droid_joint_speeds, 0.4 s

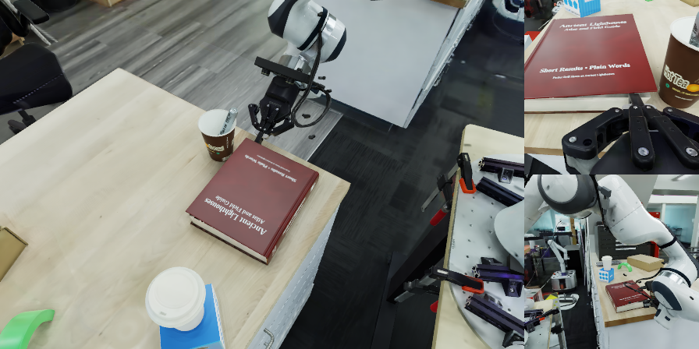R joints -18 49 -2 -97 64 106 34, 614 -6 41, 10 87 -49, 99 -11 0, 0. Camera 375 510 659, 24 -55 -80, -91 -40 0

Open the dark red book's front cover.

[0.02, -0.37, -0.02, -0.33, -0.01, -0.02, 0.04, 1.00]
